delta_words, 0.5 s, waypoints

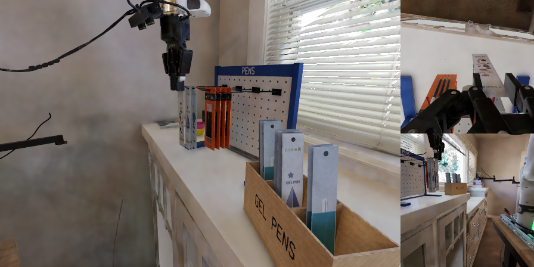R -62 37 600, 0 100 -1, -51 1 86, 33. Camera 272, 0 27 96, 100 0 0

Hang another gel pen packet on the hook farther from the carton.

R right 7 away 5 tipaway 0 close 14
